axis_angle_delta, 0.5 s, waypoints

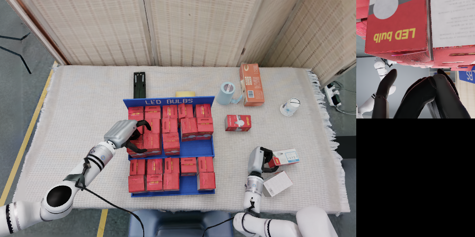R 378 -403 51, 1 -78 -63, 97 15 -18, 58, tips -36 89 124, -48 137 137, -41 83 78, -53 81 63, -67 76 50. L 420 110 214, -12 -86 -50, 99 -15 1, 70, tips 32 82 130, 50 139 142, 41 79 82, 51 81 63, 66 81 50. Camera 217 -2 872, 40 0 -92, -1 -100 0

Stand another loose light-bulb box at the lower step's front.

right position: 2.4 6.4 6.9; rotation: 0.62 -0.25 0.74 21.0; gripper: 3.8; thumb: 0.0 0.0 0.0; index: 0.0 0.0 0.0; ring: 0.0 0.0 0.0; little: 0.0 0.0 0.0
left position: -0.2 7.7 1.9; rotation: 0.28 0.80 0.53 9.7; gripper: 8.8; thumb: 0.1 -0.4 0.3; index: -0.1 0.6 0.0
